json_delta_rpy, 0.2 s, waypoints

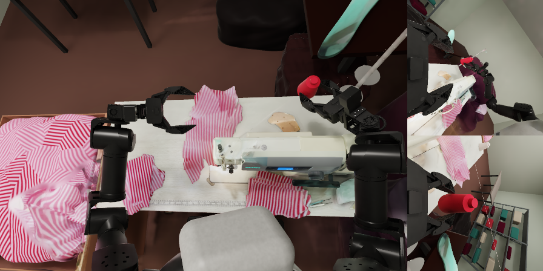R 611 -276 284, 80 46 -39, 56 -80 22, 62. L 483 106 391, 7 -98 -17, -88 2 -48, 92. Camera 150 -9 1072, 34 13 -93, 3 -99 -13

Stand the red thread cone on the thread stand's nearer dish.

{"right": {"position": {"x": 10.7, "y": -58.8, "z": -10.9}, "rotation": {"roll": 3.0, "pitch": 3.5, "yaw": -12.9}, "grip": 0.23}, "left": {"position": {"x": 0.2, "y": 1.3, "z": -0.1}, "rotation": {"roll": -0.1, "pitch": 0.1, "yaw": 0.1}}}
